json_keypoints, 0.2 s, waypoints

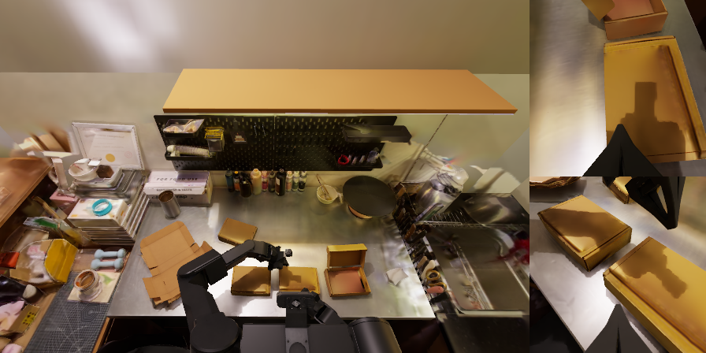R 243 -63 103, 62 59 -53, 69 -73 0, 0. L 387 -27 103, -7 -70 -71, -99 10 -1, 0. Camera -92 77 1235, 68 0 -73, 0 -100 0
{"right": {"points": [169.0, -133.7, 166.5, 236.1, -56.2, 103.3, 249.8, -70.7, 103.3]}, "left": {"points": [394.8, 57.1, 187.5, 376.9, -26.2, 102.4, 396.8, -28.2, 102.6]}}

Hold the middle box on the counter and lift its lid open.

{"right": {"points": [170.5, -89.2, 132.7, 236.0, -12.2, 67.4, 249.8, -26.7, 67.2]}, "left": {"points": [429.5, 80.9, 161.8, 412.8, -0.4, 74.5, 432.8, -1.9, 74.5]}}
